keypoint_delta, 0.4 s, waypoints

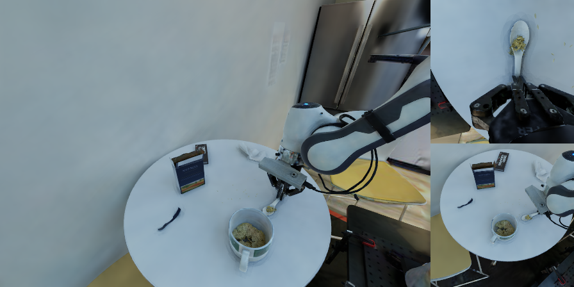R 225 515 437, -6 100 -7, -69 1 72, 10. Camera 532, -2 53 84, 100 3 0

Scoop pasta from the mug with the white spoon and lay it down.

R503501501495500511508500497
